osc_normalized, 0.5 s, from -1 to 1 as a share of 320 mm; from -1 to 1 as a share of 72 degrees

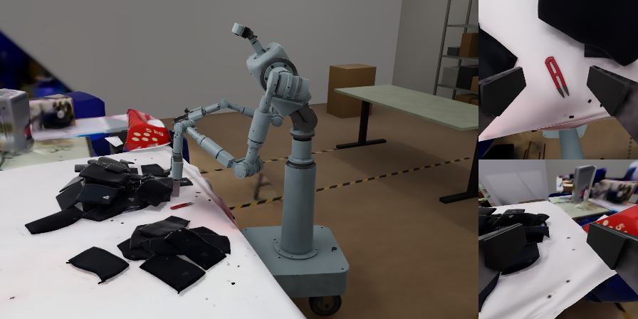R 642 -424 259, 94 1 -34, 0 -100 -1, 88. L 602 195 96, 11 -6 -99, 13 -99 7, 88. Base. Head 0 66. Camera 411 2030 912, -6 -94 -34, -100 6 0

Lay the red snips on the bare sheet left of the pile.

[0.000, 0.000, 0.000, 0.000, 0.000, 0.000, -0.99, -0.001, -0.004, -0.069, 0.013, 0.040, 0.137, -1.00, 0.000, 0.000, 0.000, 0.000, 0.000]
